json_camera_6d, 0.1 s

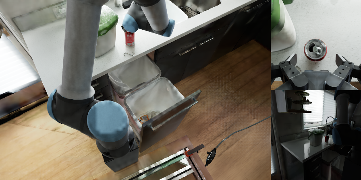R -22 -374 1040, -22 16 96, 85 -46 27, 85. Camera 849, -1 -51 -86
{"arm": {"position": [-0.022, -0.374, 1.040], "rotation": [-0.482, -0.876, 0.034, 0.848, -0.456, 0.268], "gripper": 0.085}}

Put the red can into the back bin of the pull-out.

{"arm": {"position": [-0.031, -0.373, 1.062], "rotation": [-0.482, -0.875, 0.035, 0.848, -0.456, 0.269], "gripper": 0.085}}
